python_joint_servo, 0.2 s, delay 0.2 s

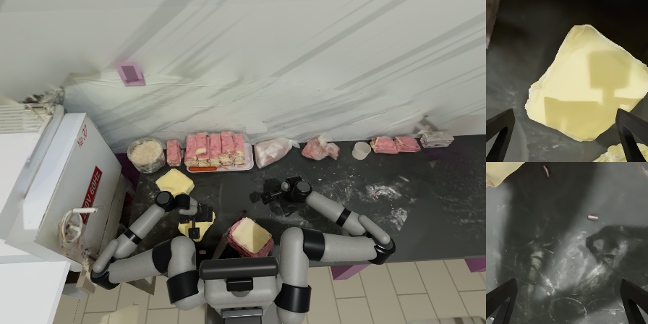R joints -21 79 -23 -147 -12 36 -92, 336 -203 123, -16 8 -98, 97 21 -14, 89. L joints -5 72 -6 -143 -23 -50 -92, 313 168 91, 3 -3 -100, 1 100 -3, 89. Camera -142 -11 1180, 57 -2 -82, -7 -100 -1
right.servo_j([-0.368, 1.378, -0.395, -2.560, -0.205, 0.628, -1.598])
right.gripper.move(0.089)
left.servo_j([-0.083, 1.263, -0.098, -2.488, -0.397, -0.872, -1.602])
left.gripper.move(0.089)

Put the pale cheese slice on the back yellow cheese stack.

right.servo_j([-0.499, 1.234, -0.499, -2.432, -0.082, 1.032, -1.720])
